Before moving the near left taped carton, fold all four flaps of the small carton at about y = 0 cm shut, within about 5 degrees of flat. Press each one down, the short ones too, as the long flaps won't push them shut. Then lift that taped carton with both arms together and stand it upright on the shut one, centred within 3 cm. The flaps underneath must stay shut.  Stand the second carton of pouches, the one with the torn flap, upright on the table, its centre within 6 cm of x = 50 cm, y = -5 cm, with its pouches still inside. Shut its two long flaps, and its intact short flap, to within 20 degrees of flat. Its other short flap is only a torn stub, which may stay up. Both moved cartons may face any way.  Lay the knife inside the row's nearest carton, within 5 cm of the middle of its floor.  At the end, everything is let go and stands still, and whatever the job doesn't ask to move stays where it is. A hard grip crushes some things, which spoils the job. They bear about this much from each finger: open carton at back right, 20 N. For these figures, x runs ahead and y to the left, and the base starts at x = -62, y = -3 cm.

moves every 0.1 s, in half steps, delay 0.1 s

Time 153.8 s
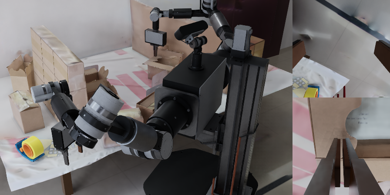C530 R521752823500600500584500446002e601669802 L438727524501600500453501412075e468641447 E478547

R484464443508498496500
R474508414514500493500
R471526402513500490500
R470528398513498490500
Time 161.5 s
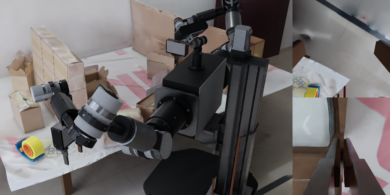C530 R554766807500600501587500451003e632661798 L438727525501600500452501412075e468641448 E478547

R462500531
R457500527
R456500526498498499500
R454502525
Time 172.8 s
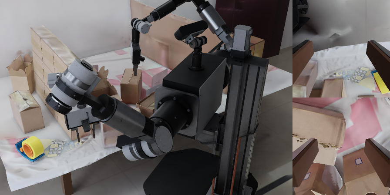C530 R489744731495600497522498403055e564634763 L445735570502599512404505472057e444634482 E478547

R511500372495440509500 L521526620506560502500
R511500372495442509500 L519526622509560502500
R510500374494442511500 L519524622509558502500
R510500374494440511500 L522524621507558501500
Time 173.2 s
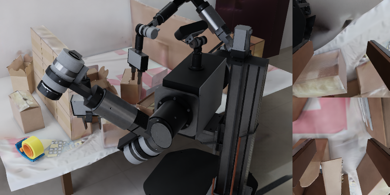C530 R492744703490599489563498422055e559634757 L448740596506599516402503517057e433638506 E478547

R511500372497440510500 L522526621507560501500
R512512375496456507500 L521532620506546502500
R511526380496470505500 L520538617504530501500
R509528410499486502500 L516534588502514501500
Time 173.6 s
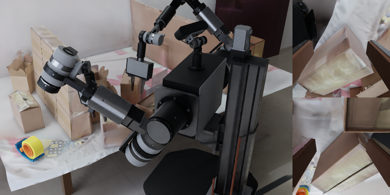C530 R494747676489598482585500448055e551635749 L452746622510598518413500550057e428645529 E478547

R507524438 L512528559e516502570
R503514471 L506514528e515492535
R501504493 L501504506
hold
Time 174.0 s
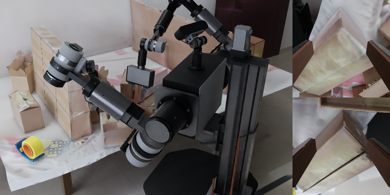C530 R495750669489598482586500449055e546636742 L454750630510598518414500551057e428648540 E478547

hold
R498524496 L504524498500502497500
R495548493 L505548497
R497562495 L504562495
R498568496 L504568498500502500500e501510527
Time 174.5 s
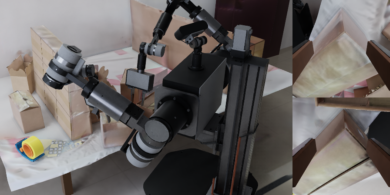C530 R493758667489598482586500449055e543639739 L454758630511598518414500552057e427650543 E478547

R498560496 L504560501e509504530
R499550494 L503550503
R498532493 L503532505
R497518495 L506516505
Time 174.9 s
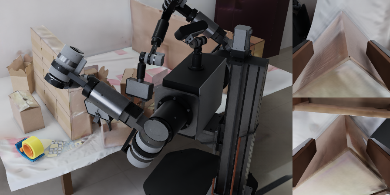C530 R493768666489598482586500449055e538643736 L455768630511598518415500553057e427652547 E478547

R497508497 L503506503e513488513
Le511486509
hold
hold
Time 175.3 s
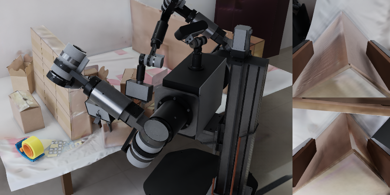C530 R493769666489598482586500449055e537643735 L456769631512598518415501553057e428651549 E478547

hold
hold
R500498497 L500500503
R498498496 L502500504
R498500496500502500500 L502502504
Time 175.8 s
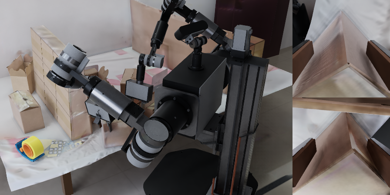C530 R493769666489598482586500449055e537643735 L456769631512598518415500553057e429651549 E478547

L500502503e517482514
R498500496 L502500504e521478515
R498498496e494512511 L502498504
R498498496e493516515 L503500505
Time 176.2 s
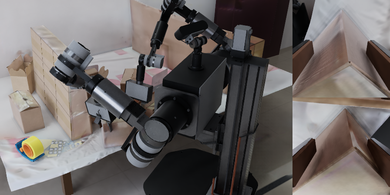C530 R492769665489598483586500448056e536644735 L456769632511598518415501552057e431649551 E478547

R497500495 L503500505
R497500495 L503500505
R497498495 L503500505e515486513
R500500500 L500500500
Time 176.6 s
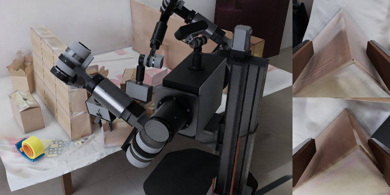C530 R492769664490598483586500448056e535646736 L456770633511598518414501552057e432648552 E478547

R500500500 L500500500500500500500
hold
hold
hold
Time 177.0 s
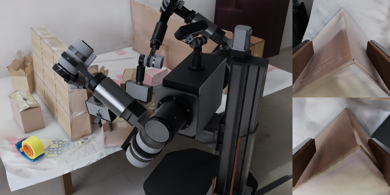C530 R492770664489598483586500449056e535646736 L456770633511598518414501551057e433647553 E478547

hold
R498500499 L503500503
R497500497 L503500505
R497494497 L502496504
R498490499 L503492503
R498472499e506500515 L503472503e517476495
R497456497e512494520 L502454501e522466489
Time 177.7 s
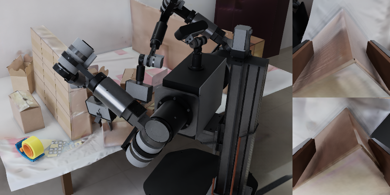C530 R493767664490598483586500449057e537644737 L456767633511598518414501551057e435645552 E478547

R495426496 L500426500
R496400499 L502402501
R496386499 L502388504
R497382497 L502384504
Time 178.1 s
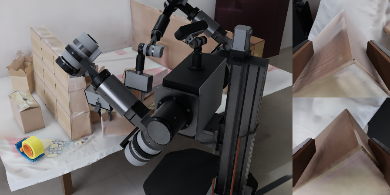C530 R493748664490598483586500449057e542640740 L456748632511598517414501551057e440636546 E478547

R495392496 L501394506
R494404498 L501406506
R496438499 L502438504
R497466497 L503466503e493502489
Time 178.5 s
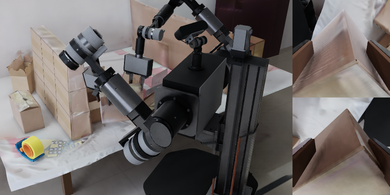C530 R492730664490598483586500449057e549634742 L456729633511598517414501551057e443631541 E478547

R498484499 L503486503e489508494
R498494499 L503496503
hold
hold
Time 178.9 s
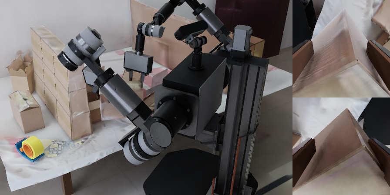C530 R492728664490598483586500449057e551633744 L456728633511598518414500551057e444630541 E478547

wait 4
R511498522500492500500 L524500515500494500500
R523498545500484500500 L548500526500486500500
R537498569500476500500 L574498540500478500500
R547498588500470500500 L592498552500472500500
R549498592499470502500 L598500557500470500500e559486564
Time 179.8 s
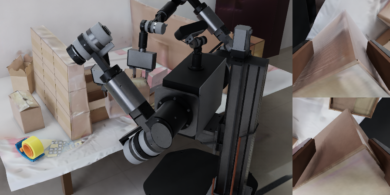C530 R500728678494598482594500466057e556636756 L470728641508598519406501535057e453627549 E478547

R549498589497470500500 L600500558500470500500e555496566
R547498588498470499500 L601500562500470500500
R547498585499470502500e565518566 L601500562502470501500
R545498584499470502500e567516560 L603498564502470501500e572506570
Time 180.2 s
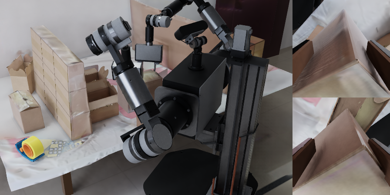C530 R511728697498598480600500490057e568642773 L491728653503598521400501510057e468625563 E478547

R545496584500470500500 L602498565500470500500e565520572
R543498580498470499500 L603500566500472500500
R542498575497470500500 L602502565500472500500
R527514546499482502500e539512525 L564516542500482500500e429608584
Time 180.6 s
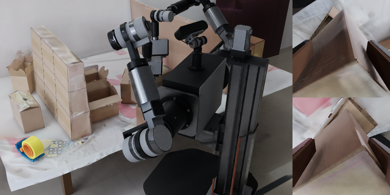C530 R521728715503598480599500515057e580646784 L512728667496598520401498486057e478632578 E478547

R512530517e516500506 L532530524503494497500
R503528505 L515530510
R500522500 L510524503
R500514500 L504516501e491514505
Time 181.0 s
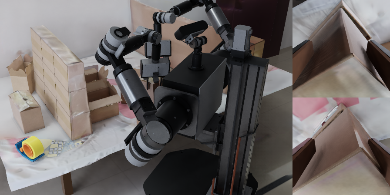C530 R523733717503598481599500517057e584648786 L516733670496598521401500483057e466650590 E478547

R500508500 L503508503e496506502
R498504499e502488491 L503502503
Re501484493 L503502503e500494500
Le500490500
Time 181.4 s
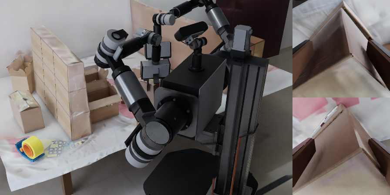C530 R523734718503598481599500517057e584648786 L516734670496598521401500483057e465652590 E478547

Re496494502 Le500490500
Re496492502 Le498488499
Le498488499
hold
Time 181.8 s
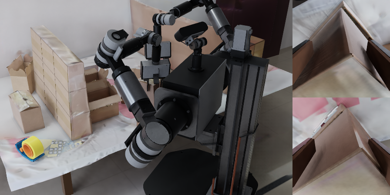C530 R523734718503598481599500517057e584648786 L516734670496598521401500483057e465652590 E478547

R498500509 L503502490
R495500522 L505502478
R494492536 L506492464
R493484543 L507484457
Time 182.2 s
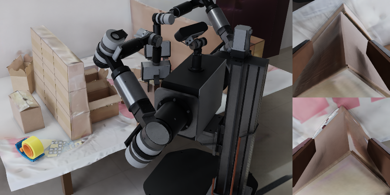C530 R522734722503598480599500516057e586648787 L517734665497598521401500484057e465650587 E478547

R493448541e527484496 L507446459e502452460
R493414538e529470487 L506412464e509440454
R493424528 L503424474
R495446516 L501448483
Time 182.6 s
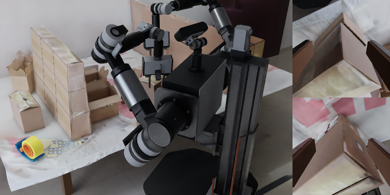C530 R521720730503598480599500516057e591646786 L518720657497598521401500484057e465642581 E478547

R497474507 L501474493
R499494502 L501494498
hold
hold
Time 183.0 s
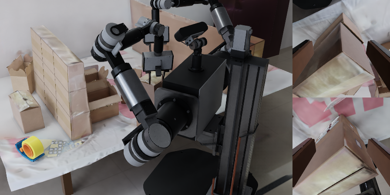C530 R520717731503598480599500516057e592645786 L518717656497598521401500484057e465640579 E478547

hold
hold
hold
hold
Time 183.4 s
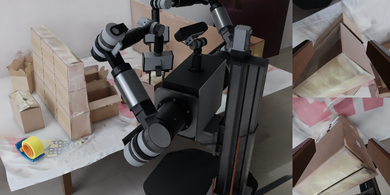C530 R520717731503598480599500516057e592645786 L518717656497598521401500484057e465640579 E478547

hold
hold
hold
hold
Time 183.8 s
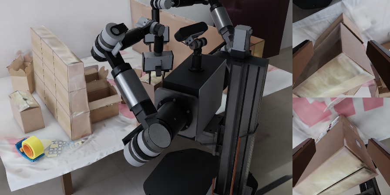C530 R520717731503598480599500516057e592645786 L518717656497598521401500484057e465640579 E478547

hold
hold
hold
hold
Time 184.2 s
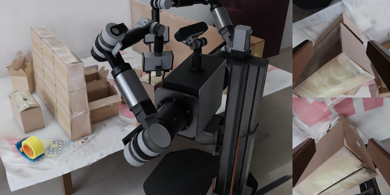C530 R520717731503598480599500516057e592645786 L518717656497598521401500484057e465640579 E478547

done
